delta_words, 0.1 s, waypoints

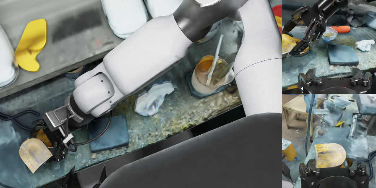R -278 964 38, -60 70 -39, -57 -3 82, 77. L -141 974 -9, 13 61 78, 97 -26 4, 88. Camera 1024, 0 98 20, 100 0 0

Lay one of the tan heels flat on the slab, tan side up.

R right 125 down 1 away 50 ccw 5 close 13 L up 1 tipaway 0
